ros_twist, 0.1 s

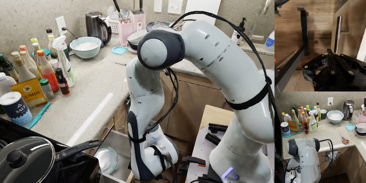R 298 60 -215, -4 0 -100, 100 4 -4, 0. Camera 167 482 674, 32 -69 -65, -91 -42 0

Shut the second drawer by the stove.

twist: {linear: {x: 0.124, y: 0.004, z: -0.002}, angular: {x: 0.03, y: -0.22, z: 0.00}}
gripper: {position: 0.000}
